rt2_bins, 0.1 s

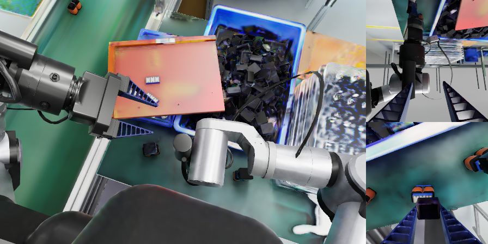R 246 -31 90, 5 -2 -100, -28 -96 0, 42. L 282 103 365, 14 -81 -57, 99 17 0, 57. Camera 143 -10 835, 30 10 -95, 30 -95 0

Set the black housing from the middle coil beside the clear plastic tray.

0 126 120 127 128 128 128 183 128 128 128 128 128 128 114
